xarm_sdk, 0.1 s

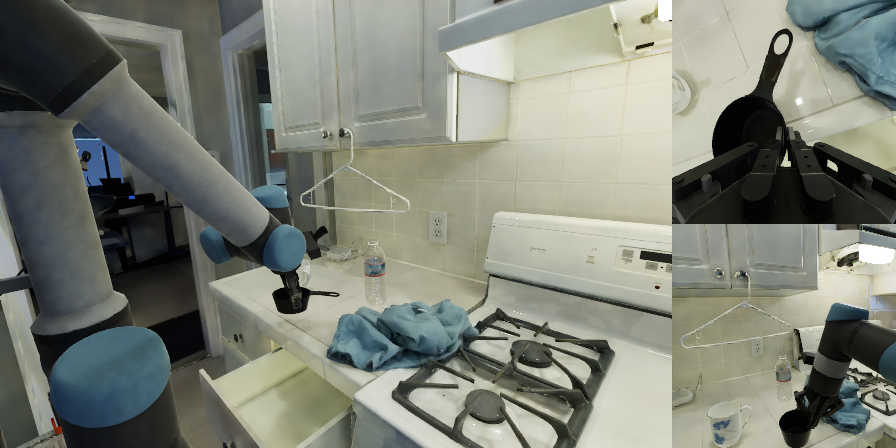R 419 142 86, 27 11 -96, -47 -85 -23, 4. Camera -85 -446 443, 74 64 -21, 65 -76 -6
arm.set_servo_cartesian([419.3, 142.0, 85.5, -166.4, -10.3, -31.4])
arm.set_gripper_position(43)

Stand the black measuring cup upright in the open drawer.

arm.set_servo_cartesian([346.5, 141.6, 77.3, -167.3, -10.5, -49.8])
arm.set_gripper_position(4)
